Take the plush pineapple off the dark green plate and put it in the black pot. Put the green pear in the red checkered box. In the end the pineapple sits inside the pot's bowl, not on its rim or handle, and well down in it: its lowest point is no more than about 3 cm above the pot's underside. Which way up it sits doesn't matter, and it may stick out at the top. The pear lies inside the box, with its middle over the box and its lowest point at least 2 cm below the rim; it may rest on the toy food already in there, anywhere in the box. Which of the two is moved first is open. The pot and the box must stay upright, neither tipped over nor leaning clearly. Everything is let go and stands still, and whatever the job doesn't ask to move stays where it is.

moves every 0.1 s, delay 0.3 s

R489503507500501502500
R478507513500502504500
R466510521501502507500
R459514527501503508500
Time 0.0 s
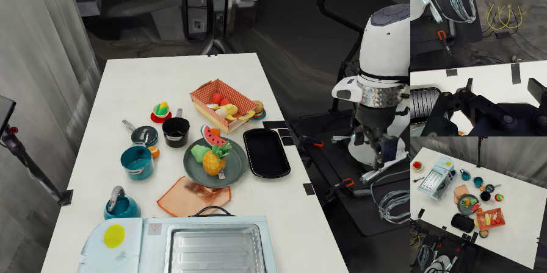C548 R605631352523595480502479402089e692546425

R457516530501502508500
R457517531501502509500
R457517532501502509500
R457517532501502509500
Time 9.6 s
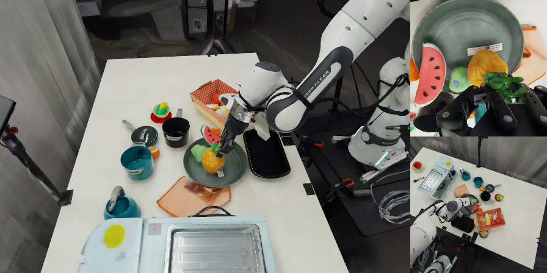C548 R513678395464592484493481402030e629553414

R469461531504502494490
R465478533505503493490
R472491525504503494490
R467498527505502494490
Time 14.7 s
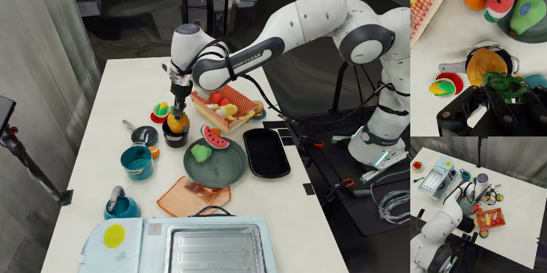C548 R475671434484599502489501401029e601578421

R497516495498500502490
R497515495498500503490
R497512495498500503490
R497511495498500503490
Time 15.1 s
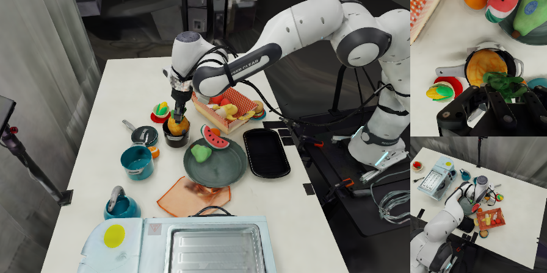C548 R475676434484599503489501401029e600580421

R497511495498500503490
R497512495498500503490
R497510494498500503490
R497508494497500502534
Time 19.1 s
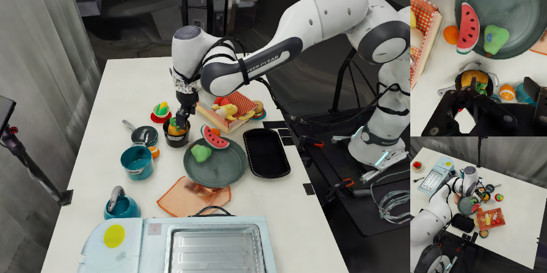C548 R487665417497600508463506407078e606572412

R506516493510515494500
R504516495509514495500
R502515495509513496500
R499511498508510497500
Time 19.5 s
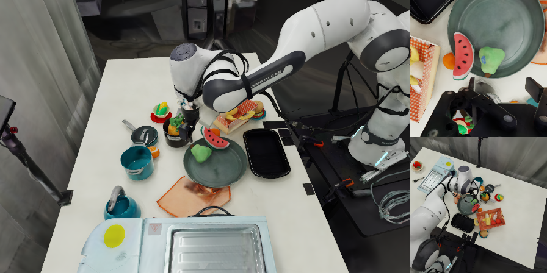C548 R494670409508599512448514416086e605574408

R498510500507507497500
R497509502507506498500
R496510502507505498500
R496510502506505499500
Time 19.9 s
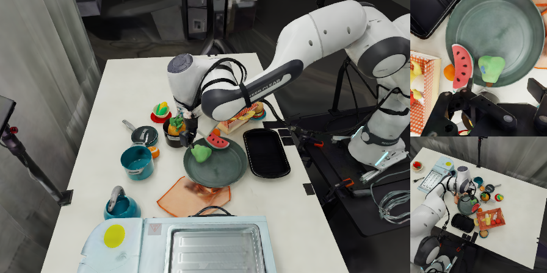C548 R497674406513598514441519422088e604577406

R497510501506505499500
R497510501506505499500
R496509501506505499500
R495506502506504499500
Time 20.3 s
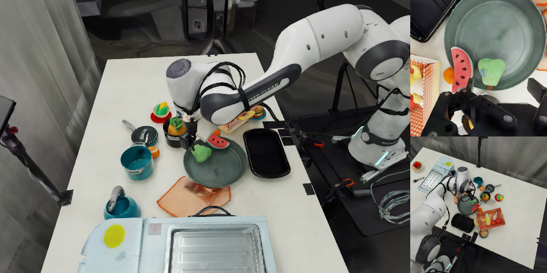C548 R497677406515598515439521423088e603578405

R495504503506504500500
R494502503505503500500
R495501503505503500500
R495501503505503500500
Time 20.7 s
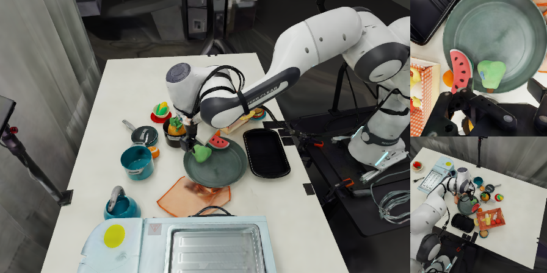C548 R498679405516598515438522424088e602579405

R495501503505502500500
R496501502504501500500
R497501502
R498500502
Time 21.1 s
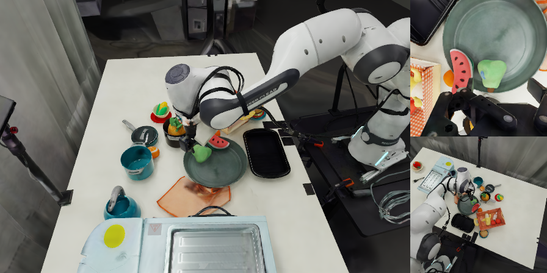C548 R497679406516597516437523426088e602580404

R500499502
R501499502
hold
hold
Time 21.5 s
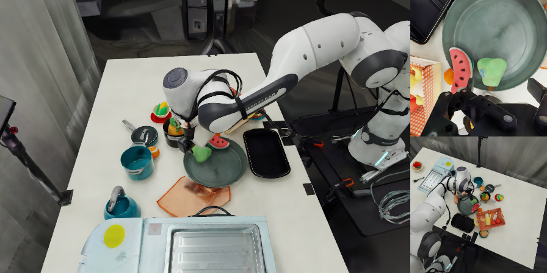C548 R496680406516597519436525427088e601582403

hold
hold
hold
hold
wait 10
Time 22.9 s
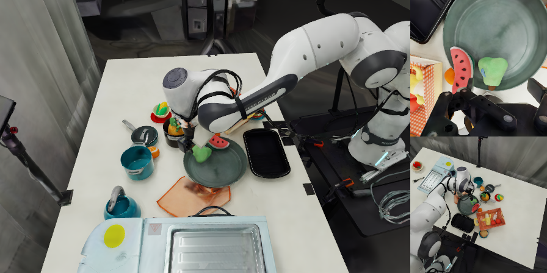C548 R496680406516597520436526427088e601582403

hold
hold
R498501499
hold
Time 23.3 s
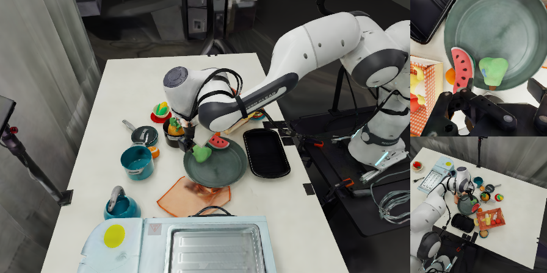C548 R497679406516597520436526427088e601582403

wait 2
R500510502
R501521504500501500500
R503535507
R504543509
R502540508500502500500
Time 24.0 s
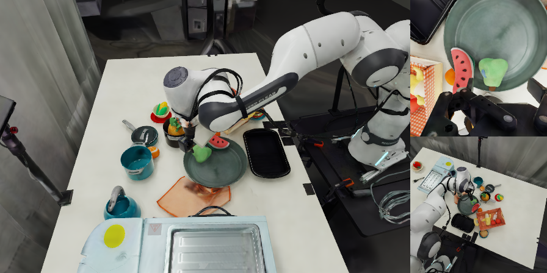C548 R497680406517597519437525427088e601582403

R502537507
R500532505
R499528503
R499524502
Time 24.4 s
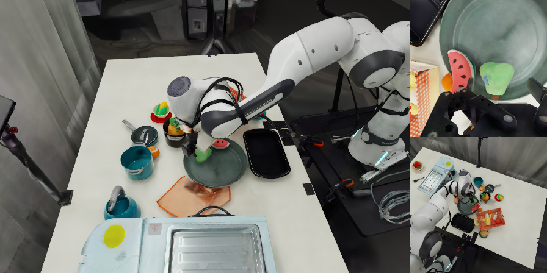C548 R499690409518597519436526427088e600583404

R498520502
R498518502
R497516502
R497516501
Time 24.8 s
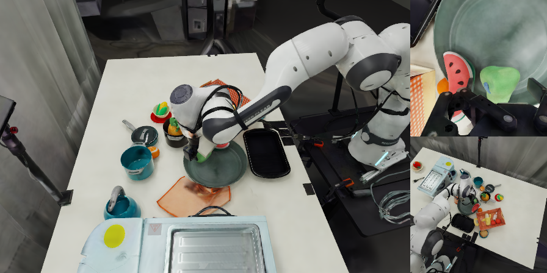C548 R500697410518596519437526427088e599585404

R497516501
R497516501
R497514501
R497511500
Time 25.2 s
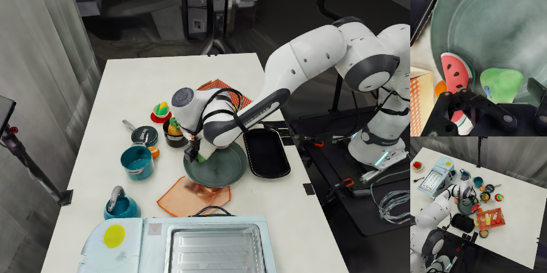C548 R501700411518596519437526427088e598586404

R496509500
R496507499
R495506499
R496507499
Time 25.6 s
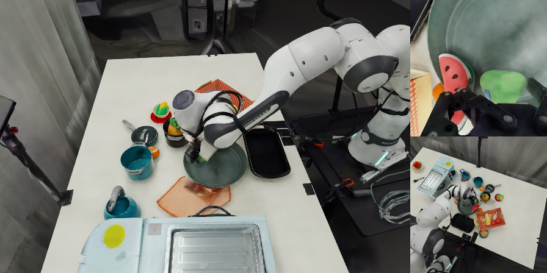C548 R501702411518596519437526427088e598586404

R496506499
R496505500
R497503500
R497501500
R497499500
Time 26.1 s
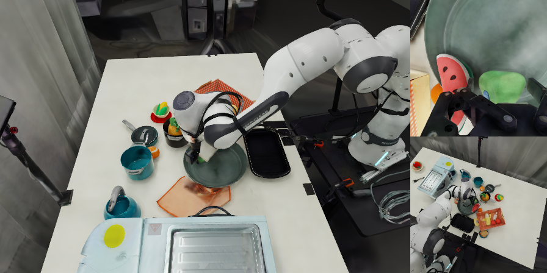C548 R501703411517597519436526427088e598587404

R497499500
R498499501
hold
hold
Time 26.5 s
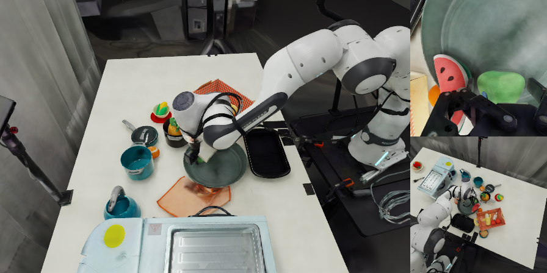C548 R501704411517597518436525428088e597587404

R502499501
R502499501
R502499500
R502499500
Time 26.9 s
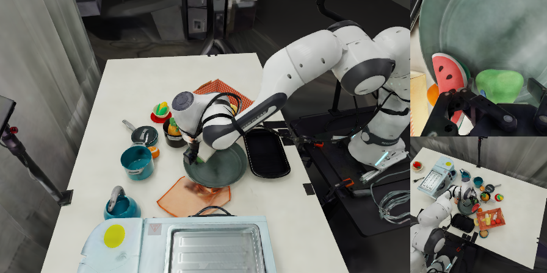C548 R500704411517597518435525428088e597588404

R502499500
R502499500
R502499500
R502499499
R502499499
R502499499
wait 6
R500499500500500500460
R500499500500500500460
R500499500500500500460
R500499500500500500460
R501500501500500500460
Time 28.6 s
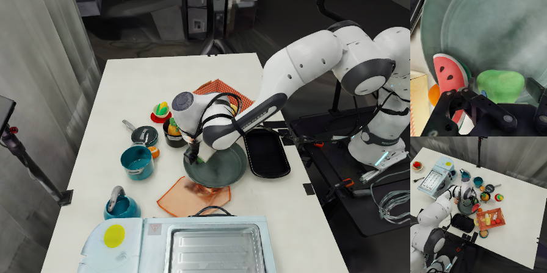C548 R500704411517597519435526428080e597588403

R501500501500500500460
R501500501500500500460
hold
hold
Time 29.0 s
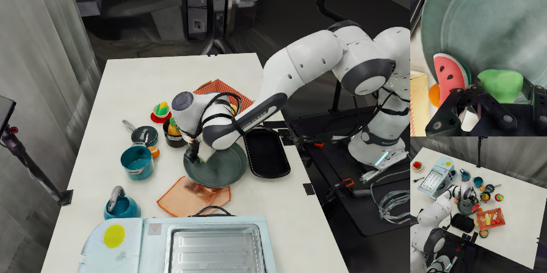C548 R500704411517597519435526428065e597588403

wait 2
R501487501
R501473500
R501451500
R501433499
R502422504499501500490
R503417510499501501490
R507429528499504502490
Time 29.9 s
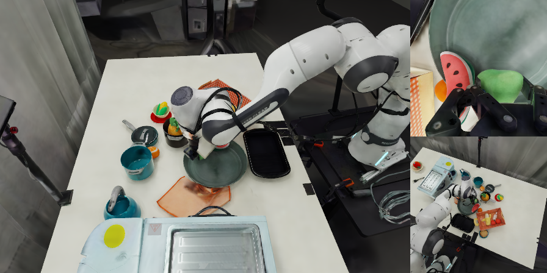C548 R500695412518597518434525429065e600584404

R511442544498507504490
R514465552498508504490
R517484553497508504490
R517495549496508504490
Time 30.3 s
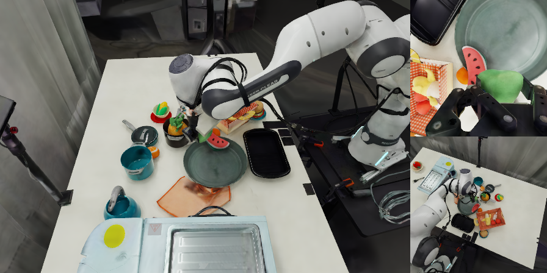C548 R500674415517597517431524432065e605575407

R511501533496505504490
R508502531496505505490
R507501532496505506490
R507500538496506507490
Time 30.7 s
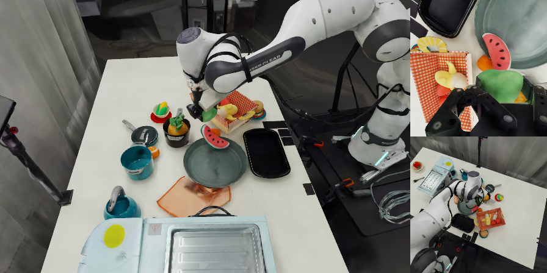C548 R505667432516598514423522440065e609569412

R505498531496504506490
R505498533496504507490
R505498534496505507490
R506499539496506507490
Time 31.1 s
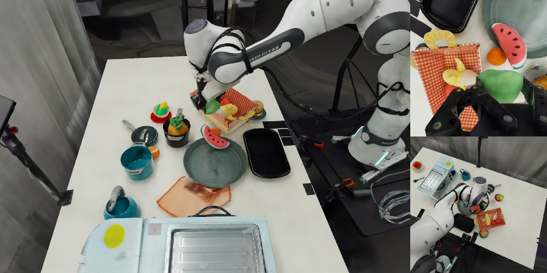C548 R508668443515598511418518446065e611566416

R504499532497504506490
R504499534497504507490
R504499535497504507490
R505499540497505508490
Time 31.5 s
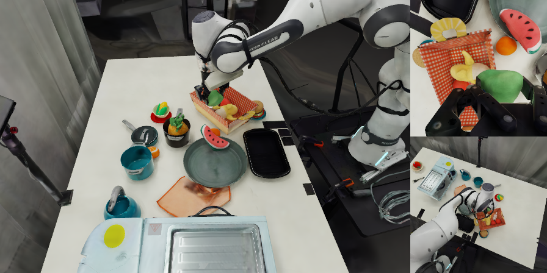C548 R511668455512599507413514453065e613564420

R503499533497504507490
R502499532497504507490
R501499529498503506490
R500499527498503506490
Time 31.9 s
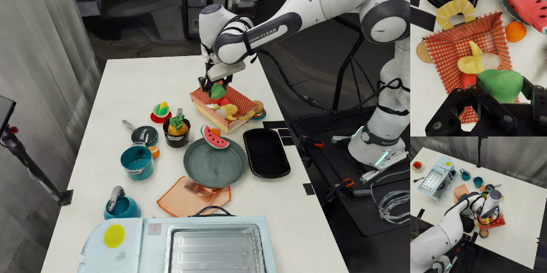C548 R514668466509600504409510460065e615563424

R499500525498502506490
R498500521499501506490
R496499514499500505490
R496501511500499505490
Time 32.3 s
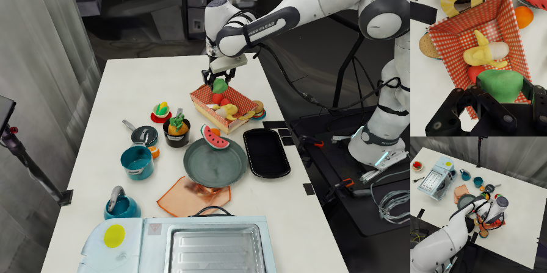C548 R516668475506600501406506466065e615563427

R495502509500498504490
R495503509500498504490
R495503510500498504490
R494504511500499504490
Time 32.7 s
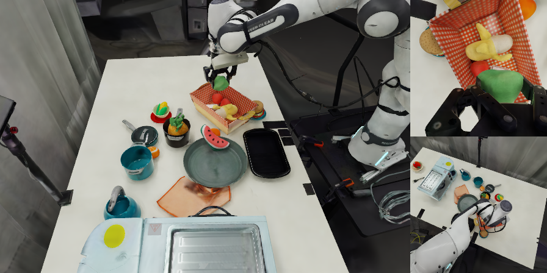C548 R518669480504600500405504470065e616562429

R494505512500499504490
R493504510500498504490
R492503508500497504490
R492503506500497504490
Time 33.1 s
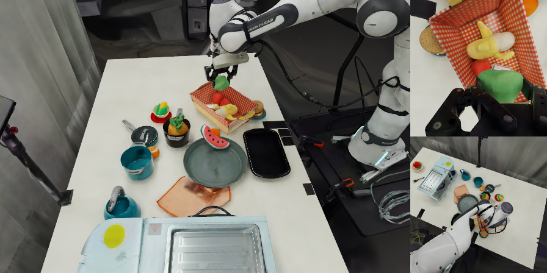C548 R518670481504600500404504471065e616562429

R491502505501497504490
R491502505501497503490
R491502504501497503490
R493502503501497502490
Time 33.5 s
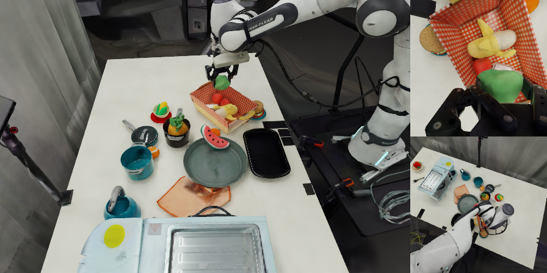C548 R519670483503600499404503472065e616562430

R494502502
R496502501
R497501500
R498500500
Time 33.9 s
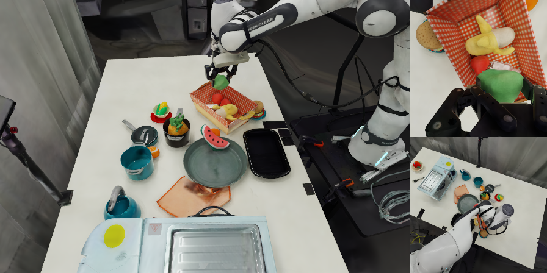C548 R517670484501600500405501470065e616563430

hold
hold
R498499501
hold
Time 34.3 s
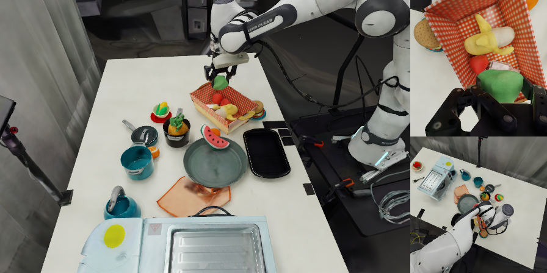C548 R517671484501600500405501469065e615563430

hold
hold
hold
hold
hold
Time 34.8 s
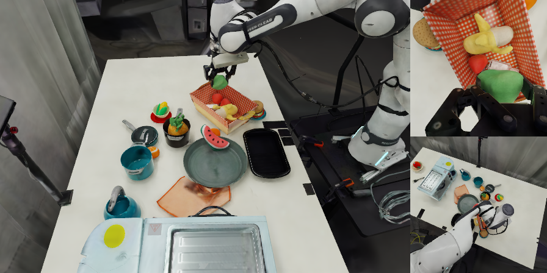C548 R516671484500600500405500469065e615563430

hold
R502499499
R502510499
R501521499
R501535500
R500542500
R499540501
R500535500
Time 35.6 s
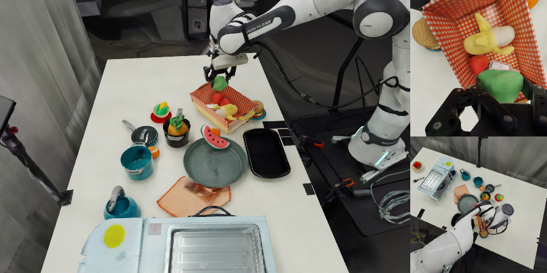C548 R517673484501600500405501469065e614564430

R500528500
R500521499
R500517499
R501512499
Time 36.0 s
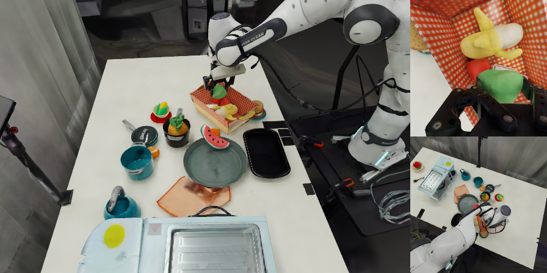C548 R516686484503600500405503469065e610569431

R501510499
R501510499
R501510499
R501511499
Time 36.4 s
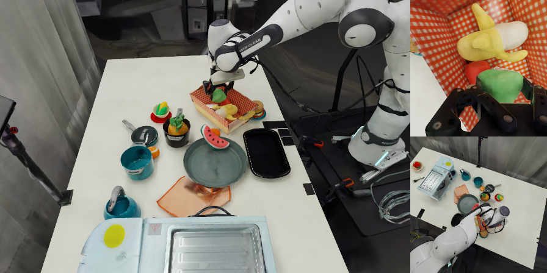C548 R516690484503600500405503469065e608571431

R502511499
R502508499
R502506499
R502503499
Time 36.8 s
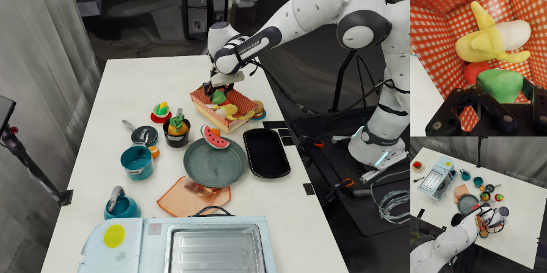C548 R516692484503600500405502469065e607572432

R502502499
R502502499
R502502499
R502502499
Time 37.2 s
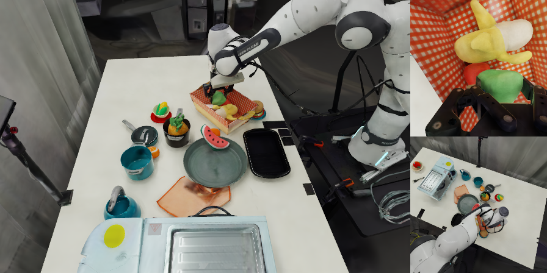C548 R516694484502600500405502469065e606572432

R502500499
R502499498
R503498499
R503498499
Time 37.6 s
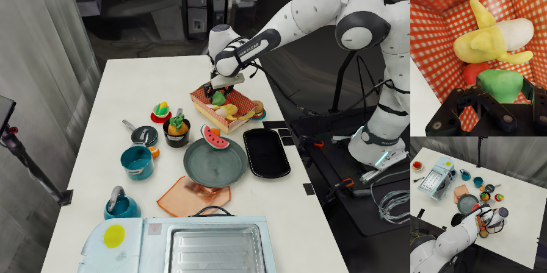C548 R516695484501600500405501469065e606572432

R503498499
R502498499
R501498499
hold
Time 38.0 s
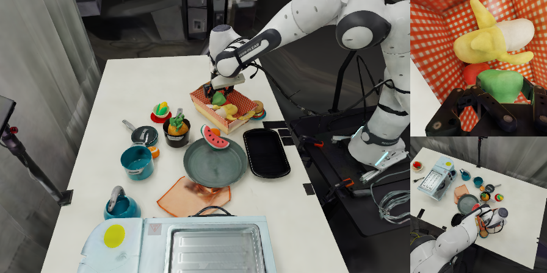C548 R516695484501600500405501469065e607572432

R500499499500500500520
R499499499500500500520
R499499500500500500520
R499499500500500500513
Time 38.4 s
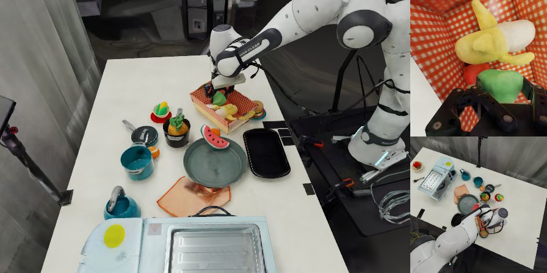C548 R517694484501600500405501469065e607572432

hold
hold
hold
hold
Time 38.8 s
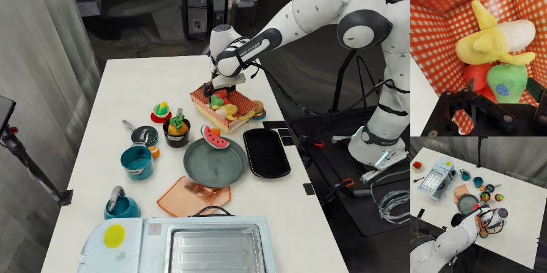C548 R517694484501600500405501469085e607571432

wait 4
R499487500
R499475500
R500454500
R502437500
R504428501
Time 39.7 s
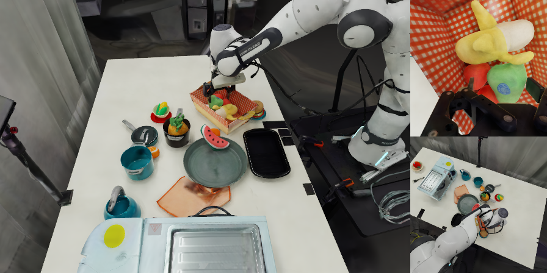C548 R516693484500600500405500469085e608571432

R505426502
R506438503502502497500
R506452503502502497500
R506473504502503497500
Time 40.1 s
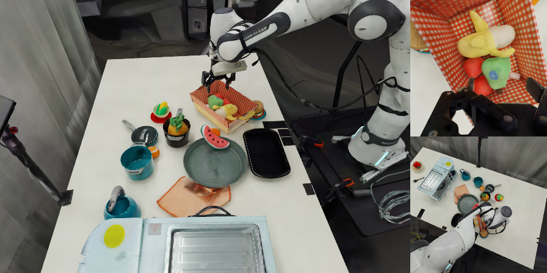C548 R515677483498600498405497468085e613565431

R505489504503503496500
R505499505503503496500
R504502505503502496500
R503502505503502496500
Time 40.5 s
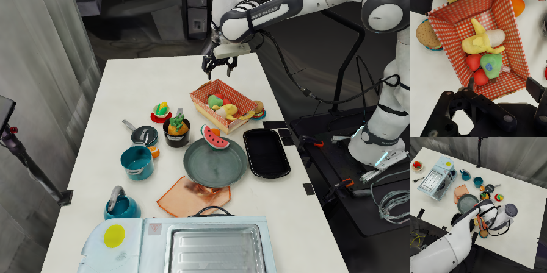C548 R515662483497600497406496467085e619560431

R503502505503502496500
R502502505503502497500
R499502504502502498500
R498502504
